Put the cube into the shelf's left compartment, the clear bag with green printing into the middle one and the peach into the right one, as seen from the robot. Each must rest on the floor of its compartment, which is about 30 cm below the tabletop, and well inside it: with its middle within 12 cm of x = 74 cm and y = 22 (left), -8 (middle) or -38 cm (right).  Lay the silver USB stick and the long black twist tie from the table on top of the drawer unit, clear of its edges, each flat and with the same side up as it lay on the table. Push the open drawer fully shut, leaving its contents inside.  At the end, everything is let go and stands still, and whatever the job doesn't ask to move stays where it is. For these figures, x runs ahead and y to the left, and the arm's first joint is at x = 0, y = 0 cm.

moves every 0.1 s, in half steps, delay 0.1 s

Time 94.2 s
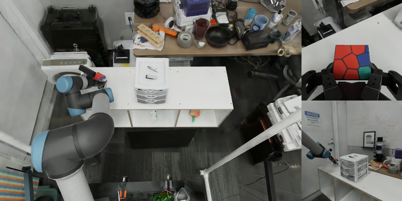C564 R423767415534576555585499448055

R400492262513470490490
R423488303511476493490
R433484281512474492490
R447480267513472493490
R460478248515470491490
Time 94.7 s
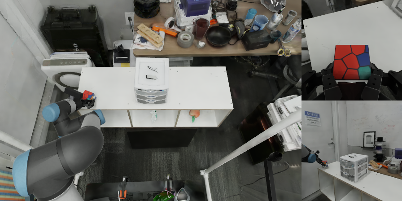C564 R410767385530572563591498459055

R473478298512476494490
R486476305512478494490
R495476331509482495490
R500478364508486496490
R503482404507490498490
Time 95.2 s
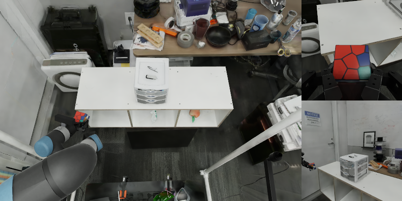C564 R406766354524567570596496471055

R503484443504494498490
R501488470
R501490486
R499490494
R501490498
